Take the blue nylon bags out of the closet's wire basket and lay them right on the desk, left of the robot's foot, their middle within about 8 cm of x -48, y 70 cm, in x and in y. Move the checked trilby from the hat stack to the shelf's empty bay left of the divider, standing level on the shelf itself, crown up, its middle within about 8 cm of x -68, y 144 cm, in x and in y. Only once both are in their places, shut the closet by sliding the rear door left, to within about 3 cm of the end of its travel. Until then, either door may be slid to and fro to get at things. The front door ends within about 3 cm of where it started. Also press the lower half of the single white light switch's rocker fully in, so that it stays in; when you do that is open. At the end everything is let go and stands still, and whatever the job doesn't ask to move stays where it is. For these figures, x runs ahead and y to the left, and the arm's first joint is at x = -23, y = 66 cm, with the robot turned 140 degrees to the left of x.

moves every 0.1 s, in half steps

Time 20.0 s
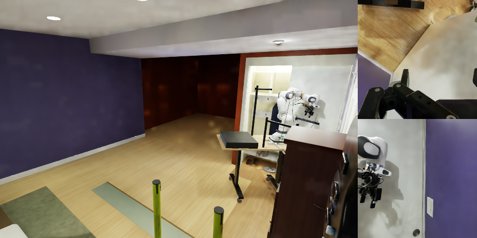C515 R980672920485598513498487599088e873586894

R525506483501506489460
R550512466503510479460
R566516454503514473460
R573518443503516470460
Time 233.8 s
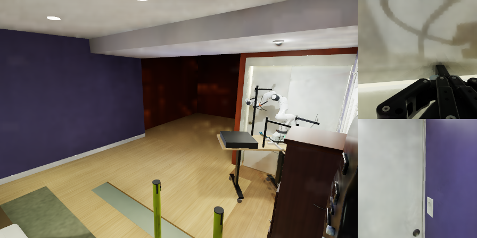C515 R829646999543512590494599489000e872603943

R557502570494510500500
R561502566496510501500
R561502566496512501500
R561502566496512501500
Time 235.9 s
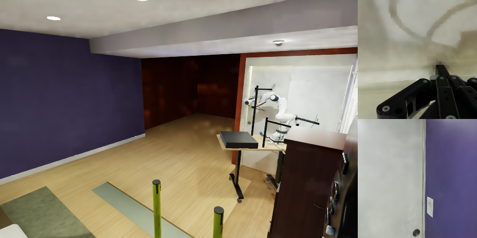C515 R825646999545512588495599490002e870606946

R500510422487498503540
R512508411487496503540
R534506403481488506540
R550510400475480508540
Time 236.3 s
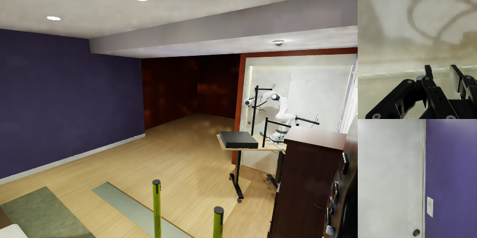C515 R822648999543516589494599485031e870602941

R555510417477482507540
R560508414477480507540
R550512415477480507538
R545514418477480507528
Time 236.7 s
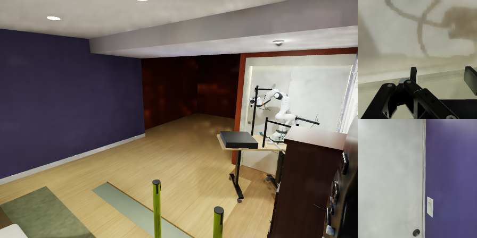C515 R828650999530528591491596473073e875592926

R536506436481486503519
R533504444483488502510
R528502451486490502500
R525504456486490502500
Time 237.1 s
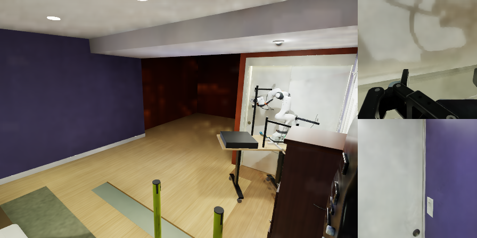C515 R831651999523534591492594467088e875589916

R525502462487490503500
R523498466489492502500
R520496469489492502500
R519496470489492502500
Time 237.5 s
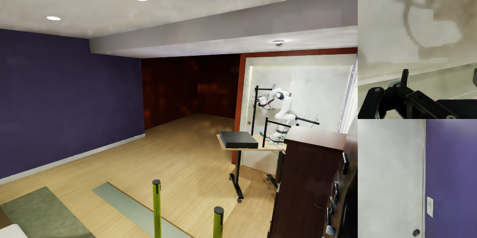C515 R833652999519539590492592462088e875588912

R517496471491492502500
R517494477491494502500
R515494481493496501500
R512492487
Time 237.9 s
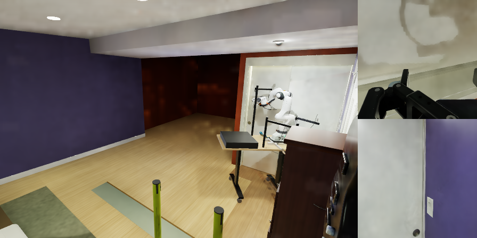C515 R834653999517541590493591460088e875587909

R508492491
R507492493
R507492493
R507492496
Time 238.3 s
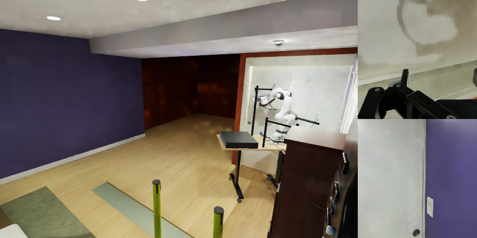C515 R835652999516542589493591458088e875587908

R504494496
R503496497
hold
hold
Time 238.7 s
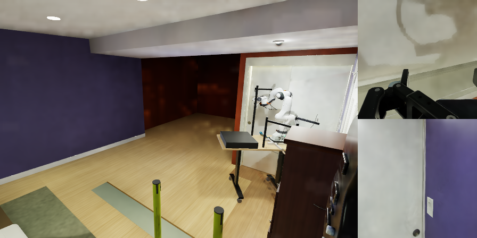C515 R835651999516543589493590458088e875587906

hold
hold
hold
hold
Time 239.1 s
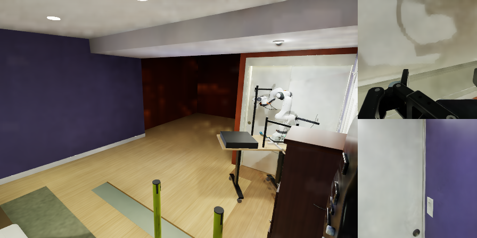C515 R835652999516543589493590458088e875587906

hold
hold
hold
hold
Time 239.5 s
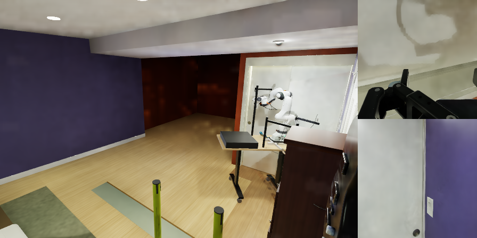C515 R835652999516543589493590458088e875587906

hold
hold
hold
hold
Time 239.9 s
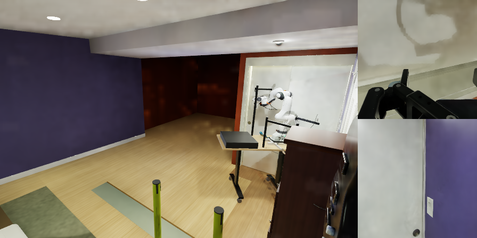C515 R835652999516543589493590458088e875587906

done
